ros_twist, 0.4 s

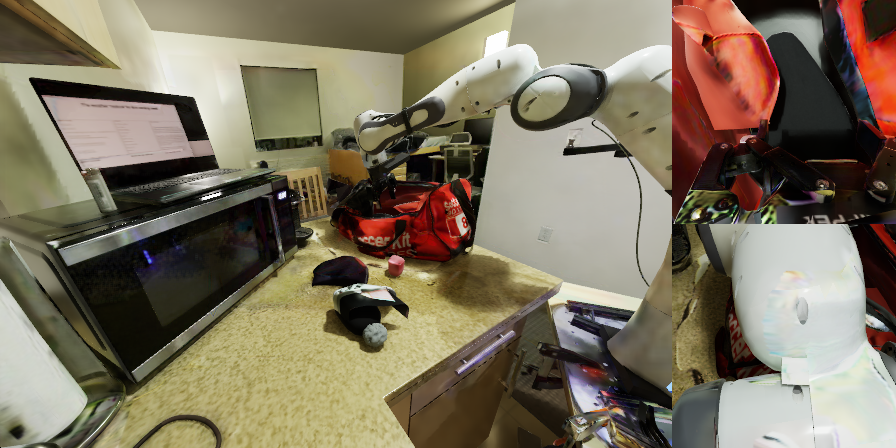R 671 -212 132, -22 -16 -96, 27 94 -22, 88. Camera 347 613 408, 54 -76 -37, -83 -55 -7

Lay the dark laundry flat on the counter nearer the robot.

twist: {linear: {x: -0.103, y: -0.045, z: -0.021}, angular: {x: 0.24, y: 0.05, z: 0.35}}
gripper: {position: 0.088}
